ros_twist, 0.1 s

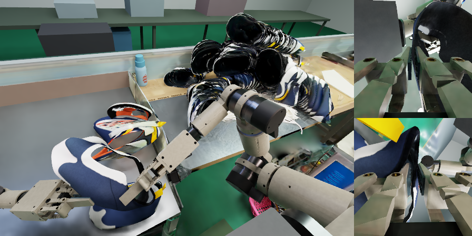R 327 -28 256, -17 84 -51, -58 33 74, 9. L 362 54 236, -50 -77 40, 79 -59 -16, 4. Base. Head -26 45. Camera 164 -25 632, 63 -37 -68, -43 -90 9

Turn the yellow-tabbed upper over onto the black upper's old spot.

right_twist: {linear: {x: 0.017, y: 0.002, z: -0.009}, angular: {x: 0.05, y: -0.27, z: 0.03}}
right_gripper: {position: 0.000}
left_twist: {linear: {x: 0.018, y: 0.005, z: 0.008}, angular: {x: 0.08, y: -0.27, z: 0.07}}
left_gripper: {position: 0.000}
cmd_vel: {linear: {x: 0.000, y: 0.000}, angular: {z: 0.00}}
head: {pan: 0.00, tilt: 0.00}
